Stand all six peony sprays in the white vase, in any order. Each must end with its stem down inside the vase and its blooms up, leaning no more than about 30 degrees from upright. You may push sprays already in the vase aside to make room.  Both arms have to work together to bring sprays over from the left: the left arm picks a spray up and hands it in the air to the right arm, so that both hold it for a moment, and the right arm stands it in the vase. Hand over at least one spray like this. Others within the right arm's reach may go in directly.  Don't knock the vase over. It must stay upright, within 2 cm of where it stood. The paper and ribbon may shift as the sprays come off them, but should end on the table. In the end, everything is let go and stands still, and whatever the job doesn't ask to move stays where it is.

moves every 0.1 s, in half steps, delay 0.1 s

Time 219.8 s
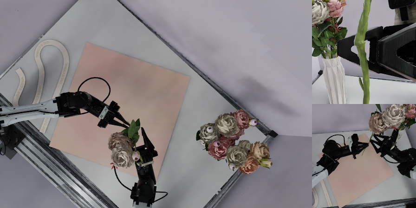C585 R482744250480470593407477473045 L479757250586499448448502414006

R486402493529502491500
R486400493529502491500
R488404489529502491500
R490408485529502491500
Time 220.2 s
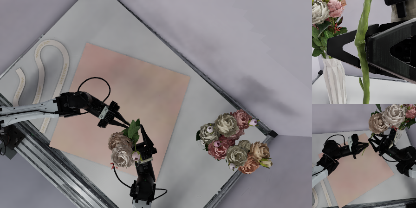C585 R482743252480470593407476473045 L479757250586499448448502414006

R492412481529502491500
R492410478531502490500
R491408477532502491500
R491406477532502491500
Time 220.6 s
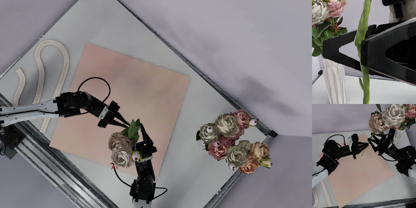C585 R482743253480471594407476473045 L479757250586499448448502414006

R491412477531502490500
R493430477526502491500
R496452480519502494500
R499468483513502497500
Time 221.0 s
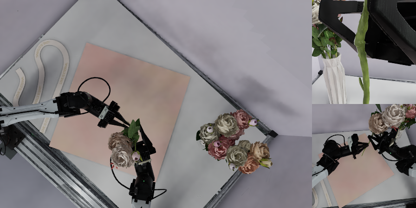C585 R481735252479463591406481471045 L479757250586499448448502414006

R500478487507502499500
R499484490
R499490493
R498494494
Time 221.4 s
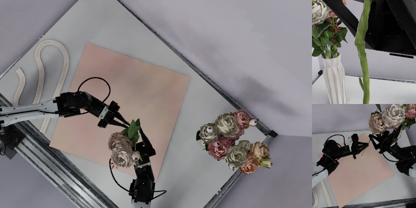C585 R481732251480460589406484471045 L479757250586499448448502414006

hold
R500506503
R501510504
R501510504
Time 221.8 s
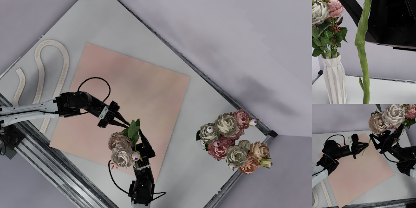C585 R480731250480458589406484471045 L479757250586499448448502414006

R501510504
R501510504
R501510504
R501510504
R501510504
R501508504497498500460
R501508504497498500460
R500506503497498500470
R500506503498498504487
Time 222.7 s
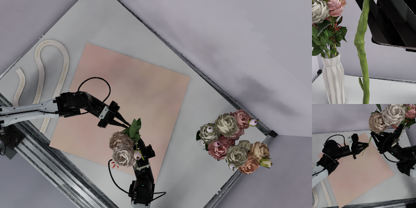C585 R480731250480459589405486472013 L479758250586500448448501414006

R500506503498498504488
R500506503498498504488
R500504503
R500504503
R500504503
R500504503
R500504503
R500504503
R500504503
R500504503
R500504503
R498504501
hold
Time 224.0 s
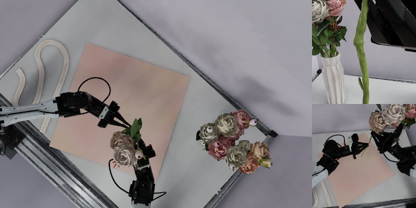C585 R481731250480459589405485472013 L479758250586500448448500414006

hold
hold
R497500500 L500496500503500497536
L500496500503500497536
L494496505500500500529
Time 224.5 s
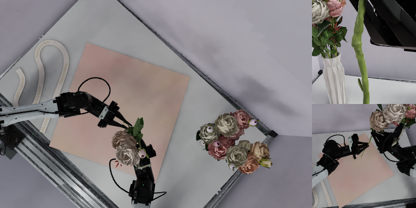C585 R481732250481459589406481471013 L479757250586499449449503414025

R499496498502504490490 L488502508495502504500
R512492492502506487490 L475504514494502505500
R522490486502506487490 L460508521492502506500
R537480476504514486490 L444506530492502506500
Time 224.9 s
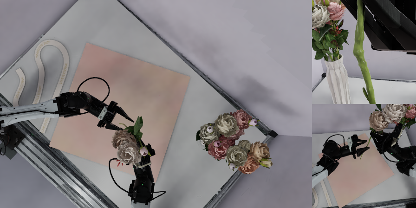C585 R480732251480460589407479469013 L478758251586499449449506414040

R548468467505522485490 L433496533493500504500
R551452462510536481490 L425486527490496498500
R545438457513546478490 L423486521489494496500
R539430456515556477490 L422490516486490493500
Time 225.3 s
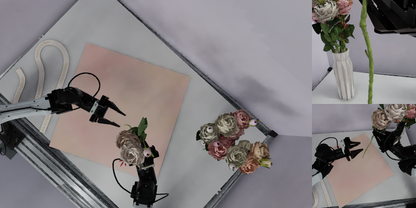C585 R484731249483460590405482474012 L470759256588498453453506412040

R542432459513562476490 L422490519484488493500
R537438463512564477490 L424492525482482494500
R540442466509564477490 L425490529481480493500
R543438464510566478490 L427488531481478493500
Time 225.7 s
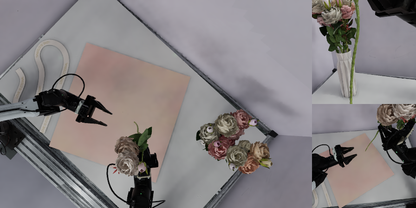C585 R488723246500456590401490495012 L458759258591493458459507409040

R544428460512566477490 L428490532479478491500
R543416455515566477490 L432494534481478493500
R539404451516566476490 L436498533479480494500
R534414453514552480490 L457500526482486497500
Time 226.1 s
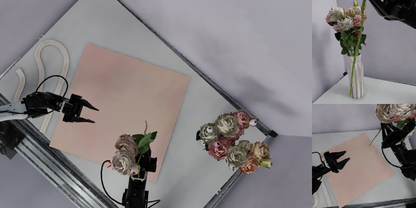C585 R492720245519454587402497520012 L447757261594485469469506405040

R531418453514550480490 L468504522483490499500
R531424453513548481490 L479506518484494503500
R526424454514544483490 L482516516484494506500
R522426455514540483490 L488514513485496507500
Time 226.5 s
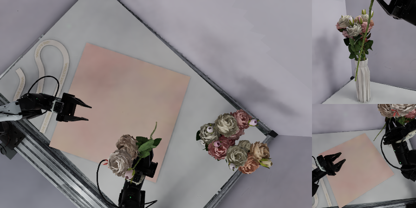C585 R495714242533451581408503539012 L442755263595481474475506403040

R522434461514538483490 L492514509485498507500
R520442465513534484490 L496516508485500507500
R518448469511532485490 L496518508487502509500
R513458476508528488490 L497520505487502509500
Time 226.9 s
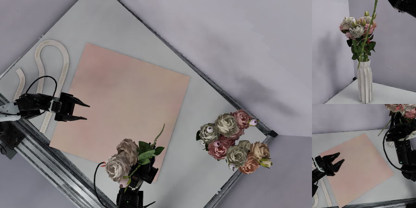C585 R497708239540446574414505551012 L441754264595480476477505403040

R513460478507526489490 L497518505487502509500
R512460480507526489490 L500514503491502508500
R512464480507522489490 L500506500494502505500
R507470481506518492490 L500504500
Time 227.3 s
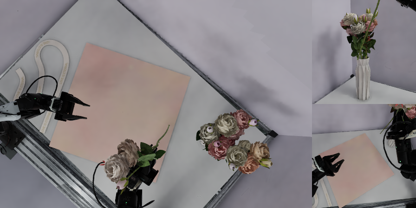C585 R499705238546443568419506559012 L441756265595481477476499403040

R506476482505512493490 L500504500
R504476486505510493490 L502506499
R504478486502508493490 L502506499
R504478486502508493490 L502504499
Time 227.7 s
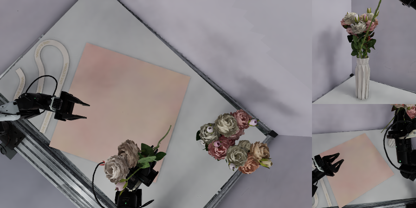C585 R499705237547442567421507561012 L441756265596482477477498403040

R502480487503508495490
R504482489505506496490
R504488492
R502496496
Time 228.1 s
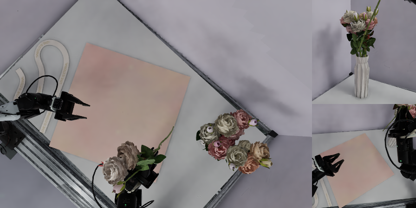C585 R499702236547440565423508563012 L441757265596482477476498403040

hold
R500504503
R500504503
R500504503
R500504503
R500504503
R500504503
R500504503
R500504503
R512508492
R523510483
R543518464500496500490
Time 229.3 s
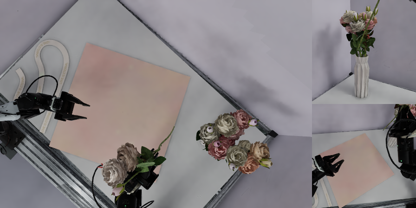C585 R499702235547440564423507564012 L441757265596482477476498403040

R560522447500494500490
R561512433504492499490
R556498424510488499490
R550500426512486498490
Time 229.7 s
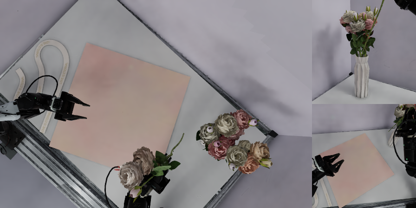C585 R510707230549442564425508565012 L441757265596482477476498403040

R551510430509484498490
R552514432509484498490
R551514433509482498490
R547512431509482498490
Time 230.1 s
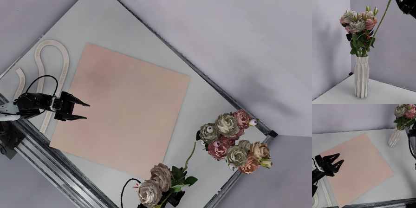C585 R521709220549440564424507564012 L441757265596482477476498403040

R548510430510482497490
R548512433509482498490
R540510442509482498490
R539510469509482498490
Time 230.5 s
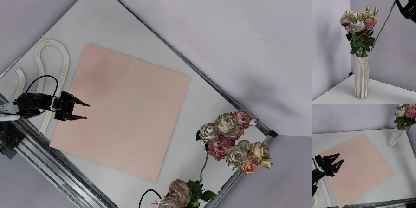C585 R533712211547439564423506563012 L441757265596482477476498403040

R542510493509484498490
R539524522506486498490
R542538546503488500490
R529546543503490497490
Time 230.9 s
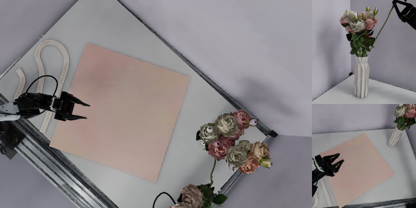C585 R541717210545438565420504560012 L441757265596482477476498403040

R516538528507492496490
R505520509510496494490
R500514500510496494490
R498512494510498494490
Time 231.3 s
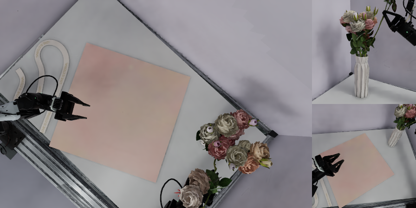C585 R545726218544440567419504558012 L441757265596482477476498403040

R499516496509498495490
R500522497506498498490
R502524499
R500522497
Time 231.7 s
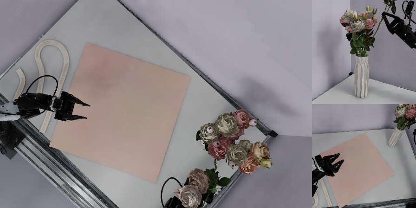C585 R545728218543437565419504558012 L441757265596482477476498403040

R499524498
R499528498
R500532500
R503534500
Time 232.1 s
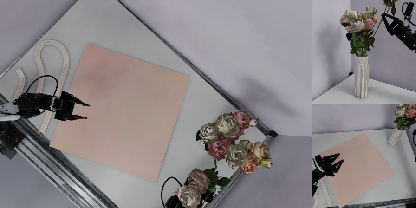C585 R546729218542436564419504558012 L441757265596482477476498403040

R502528499
R502522496
R500518494
R502518496
